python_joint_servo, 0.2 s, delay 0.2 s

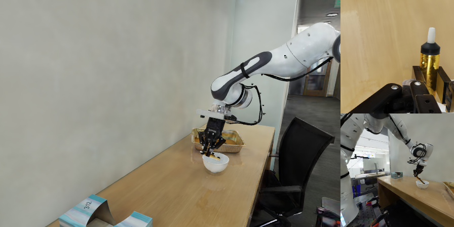R joints -2 27 -9 -104 38 123 64, 651 -13 122, 8 47 -88, 99 -16 1, 19. Camera 314 767 499, 55 -80 -23, -82 -57 1
arm.servo_j([-0.026, 0.469, -0.164, -1.809, 0.670, 2.153, 1.126])
arm.gripper.move(0.019)

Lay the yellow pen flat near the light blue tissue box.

arm.servo_j([0.070, 0.445, -0.119, -1.700, 0.487, 2.064, 1.047])
arm.gripper.move(0.000)
